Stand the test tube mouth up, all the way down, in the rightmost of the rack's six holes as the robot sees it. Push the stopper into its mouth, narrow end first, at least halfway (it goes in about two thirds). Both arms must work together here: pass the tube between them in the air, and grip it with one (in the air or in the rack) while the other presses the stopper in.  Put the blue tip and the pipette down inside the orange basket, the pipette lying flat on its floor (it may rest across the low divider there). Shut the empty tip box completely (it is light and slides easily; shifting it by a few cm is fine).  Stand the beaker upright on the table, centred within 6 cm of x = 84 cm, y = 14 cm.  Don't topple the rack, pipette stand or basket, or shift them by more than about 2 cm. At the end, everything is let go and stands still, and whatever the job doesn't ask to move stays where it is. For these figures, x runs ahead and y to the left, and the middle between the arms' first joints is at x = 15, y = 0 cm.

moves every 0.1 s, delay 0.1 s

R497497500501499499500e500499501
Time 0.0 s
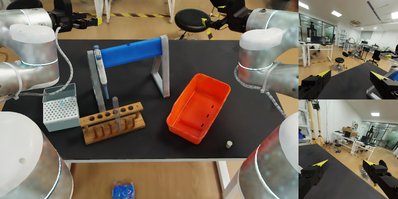C551 R563642477443533575575485564090e647603333 L450643467566532568575480437091e363598324

R486487499503496498500e499496503
R471475497506492496500e497491506
R456461495509488493500e495486510
R439452489512483491500e493482514
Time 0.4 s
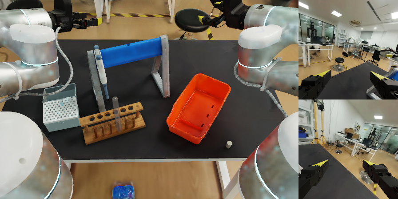C551 R556636476439532572569478569090e646600334 L450643467566532568575480437091e363598324

R429448483514480489500e491479517
R417446472516477487500e489476519
R408450462517474484500e486474521
R403458451518473481500e484472523
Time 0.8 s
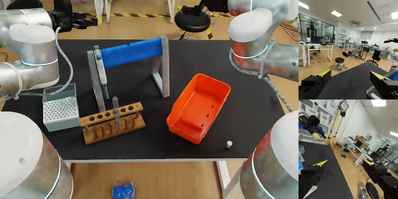C551 R528617467425531558541452578090e643592340 L450643467566532568575480437091e363598324

R404469442519472479500e481471524
R406482433519470477500e478470525
R413496428519470475500e476470525
R422510426520471473500e473471525
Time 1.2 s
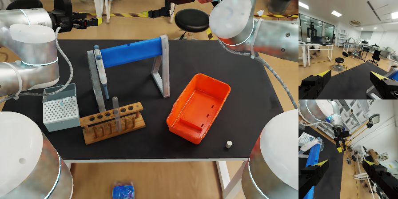C551 R491610443418545535490428569090e636581349 L450643467566532568575480437091e363598324

R434522428520472472500e471472525
R446532434520474472500e469474525
R459539442521476472500e467476524
R470543451521477472500e466478523
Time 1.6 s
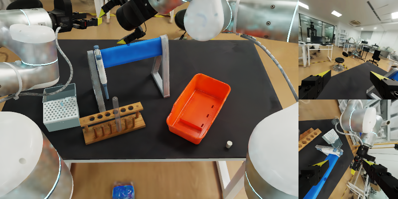C551 R469623416432569523439429534090e625570358 L450643467566532568575480437091e363598324

R479542462521479473500e466480522
R485539474521482474500e465483521
R490535484521484476500e466486519
R492528492521486479500e468488517
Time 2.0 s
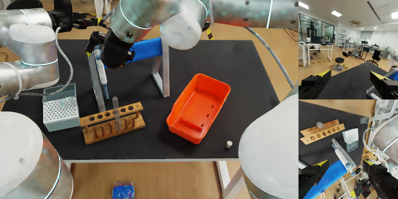C551 R464642405457584531410456495090e612563365 L450643467566532568575480437091e363598324

R494523499520488482500e470491515
R494517503518490485500e473493513
R494512505515492487500e476495511
R494507506513493489500e479496510
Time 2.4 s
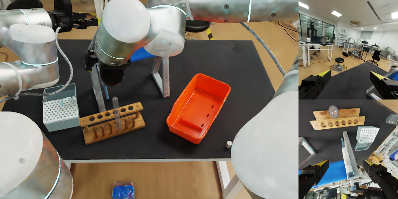C551 R464652407473582550405485474090e601559371 L450643467566532568575480437091e363598324

R494504505511494492500e483497507
R495502503508496495500e488498505
R496501501505498497500e492499503
R497500499e496500502
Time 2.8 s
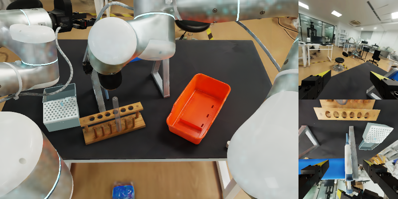C551 R463654410478577560406499467090e595558373 L450643467566532568575480437091e363598324

R498500498
hold
hold
hold
R499504501500500500460
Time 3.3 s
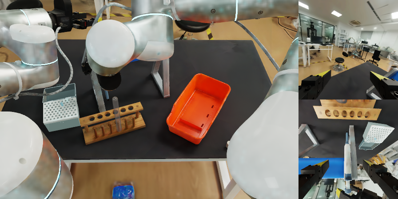C551 R463654409478577560406500466090e594558374 L450643467566532568575480437091e363598324

R498506504500500500460
R497508505500500500460
R498508506500500500478
R498507505499500500490
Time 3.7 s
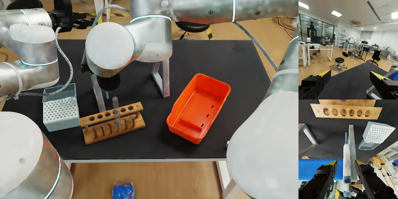C551 R461655410478577560406500466042e593558375 L450643467566532568575480437091e363598324

R499507505
R499506506
R499506505
R499505504
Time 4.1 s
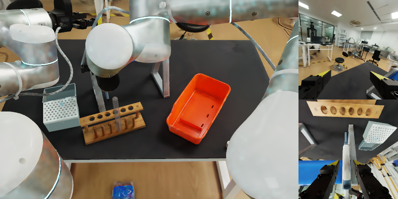C551 R461658412478577560406500466037e592559375 L450643467566532568575480437091e363598324

R499504504
R499504504
R500504504
R500504504
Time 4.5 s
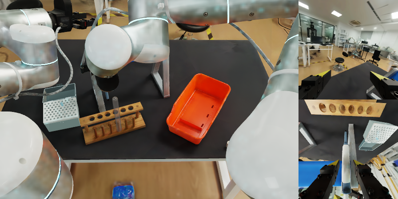C551 R460659413478577560406500466037e591560376 L450643467566532568575480437091e363598324

R499504504
R499504504
R499505503
R500505504
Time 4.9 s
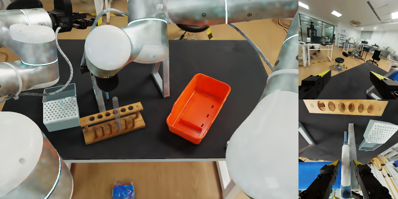C551 R460660413478577560406500466037e590560377 L450643467566532568575480437091e363598324

R500504504
R500503504
R500502502500500500464
R500502501500500500464
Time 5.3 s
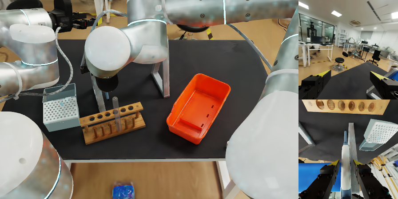C551 R459661414478577560406500466030e589561377 L450643467566532568575480437091e363598324

R500501501500500500477
R500501501500500500478
R501501501500500500478
R501501501500500500478
hold
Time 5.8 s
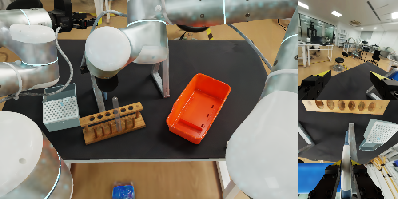C551 R459661414478577560406499465023e589561377 L450643467566532568575480437091e363598324

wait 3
R501492500
R501483499
R504472493
R505465488500501501490
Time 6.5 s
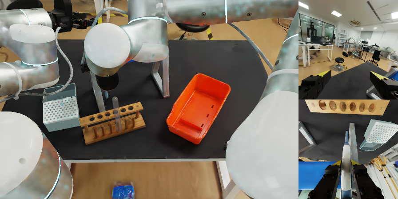C551 R460659414479578559406500466023e591560376 L450643467566532568575480437091e363598324

R518461488496504500490
R528459492492506499490
R539457499490510499490
R545458503488512499490
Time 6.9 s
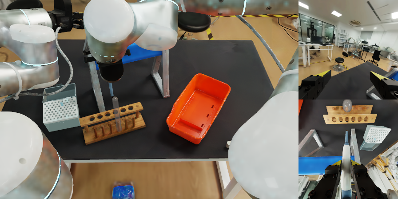C551 R469646409484584553404500472023e600556370 L450643467566532568575480437091e363598324

R547457504487512499490
R548457505488513499490
R529471507494509500490
R510485507500503501490
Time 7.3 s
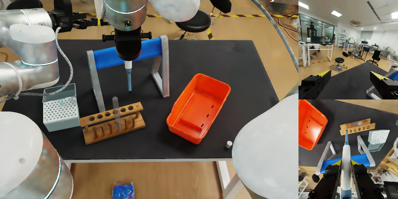C551 R486632408494592538401499488023e612553361 L450643467566532568575480437091e363598324

R501497502
hold
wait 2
R504505500497501500490e501501500
R517522501490505497490e500501500
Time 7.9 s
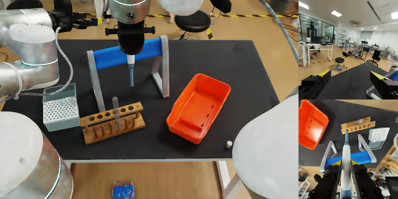C551 R487631409494592538401498489023e614553359 L450643467566532568575480437091e363598324

R535543503481511494490e498501501
R553562504473516492490e496501502
R569573502468521490490e496501502
R584577501465525489490e495500502
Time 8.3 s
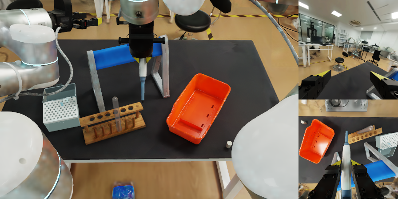C551 R500647408504599510400504503023e613553360 L450643467566532568575480437091e363598324

R593573500466528489490e495500502
R600565500468530489490e496499502
R599554500472529491490e496498501
R595542502478528492490e496498501
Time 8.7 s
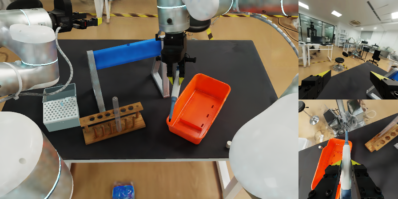C551 R532671406510591461408523531023e611553360 L450643467566532568575480437091e363598324

R585531502483524492490e496497500
R569521502488519493490e496498501
R544512502494512495490e497499501
R522506501498505497490e499499500
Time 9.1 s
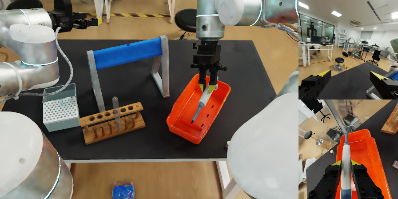C551 R560681406501580440422538550023e610552360 L450643467566532568575480437091e363598324

R506502500
hold
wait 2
R497522500499500501490e491507511
R494562497e475520529
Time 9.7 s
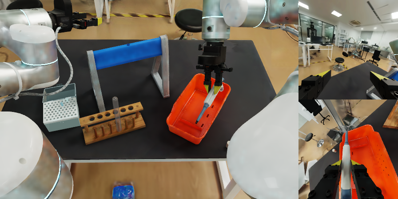C551 R562683407500580440424539551023e609553362 L450643467566532568575480437091e363598324

R498576491e469524533
R504548484497499497490e480516521
R505517491498500497490
R502502499
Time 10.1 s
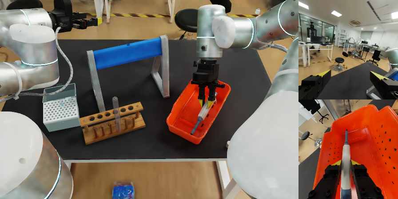C551 R561703405501579439424540551023e602559370 L450643467566532568575480437091e363598324

hold
hold
hold
R500500500500500500524
R500500500500500500524
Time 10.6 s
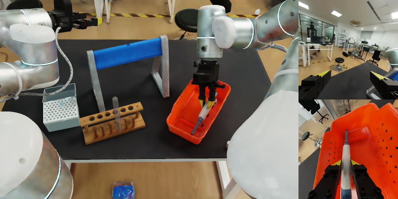C551 R561703405501579439424540551024e601559370 L450643467566532568575480437091e363598324

R500500500500500500520
R500500500500500500505
hold
hold
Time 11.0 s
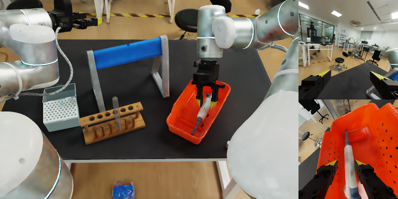C551 R561703405501579439424540551046e601559370 L450643467566532568575480437091e363598324

hold
R500489506
R500478512
R499468518
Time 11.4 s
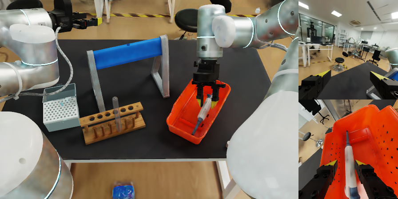C551 R562701405501578438424541550046e601558369 L450643467566532568575480437091e363598324

R499464518
R499456515
R500451512
R511451507
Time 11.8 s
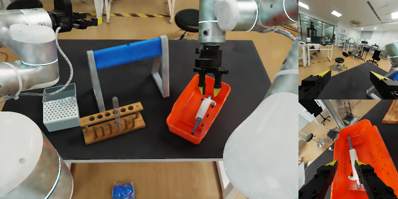C551 R562686410501578438425542551046e602552366 L450643467566532568575480437091e363598324

R520453501
R531457496
R536459494
R539461492
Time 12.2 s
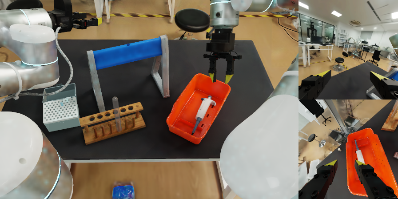C551 R570669409501579438424541550046e605542357 L450643467566532568575480437091e363598324

R540461492
R540461492
R540461492
R540461492
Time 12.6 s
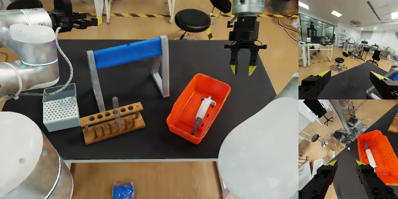C551 R586654405501578438424541550046e609534346 L450643467566532568575480437091e363598324

R540461493
R541460494
R541461494
R526476497
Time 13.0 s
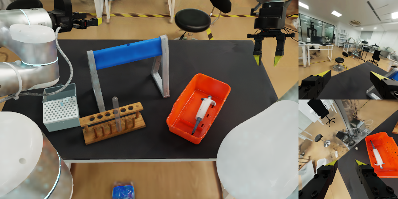C551 R600640402501578438423540550046e610528336 L450643467566532568575480437091e363598324

R511490500
hold
hold
hold
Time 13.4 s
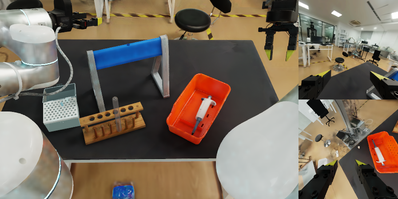C551 R605635402501579439424540552046e610526333 L450643467566532568575480437091e364595323

L490487485495500505500
L481474471490501510500
L475464464489502514500
L476464462488502514500
L475465462489501514500
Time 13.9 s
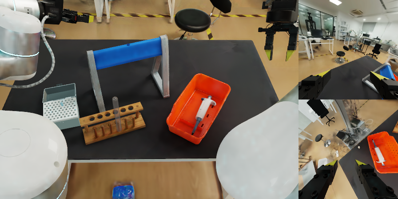C551 R605635402501579439424540551046e610526333 L443634456562550561576480439091e367566316

L473465463489501513500
L483478477494500508500
L490489494499499504500
L501501497
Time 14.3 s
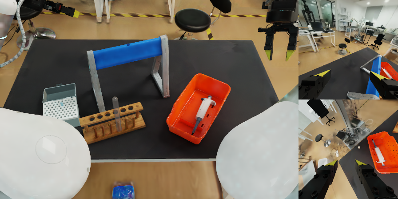C551 R605635402501579439424540551046e610526333 L435623445554565554578484440091e379537304

hold
hold
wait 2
L499504498e499501500
L498514492497501503500e501499501
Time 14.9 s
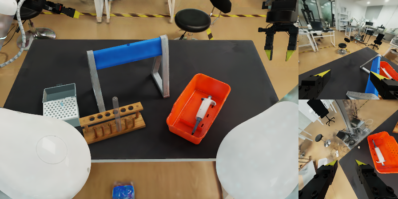C551 R605635402501579439424540551046e610526333 L436624445554565553578484440091e380536304

L495529483493502506500e503497502
L489544474490503510500e506494503
L480556465487503513500e508492504
L473565454484503516500e509491505
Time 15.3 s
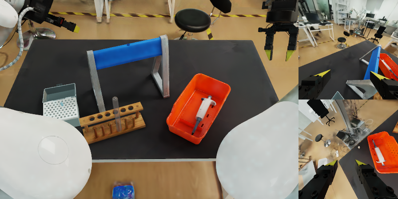C551 R605635402501579439424540551046e610526333 L434636436549576544578485439091e381535305

L463571444482502518500e510490505
L454573434481502520500e511490505
L445571425479501521500e511490505
L438565419479500521500e512490506
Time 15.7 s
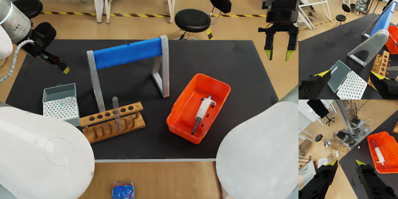C551 R605635402501579439424540551046e610526333 L421664412528594520578489439091e385531306

L433555417480500521500e512490506
L433544417480500521500e511490505
L436532424483499519500e510492505
L444520437486499516500e509493504
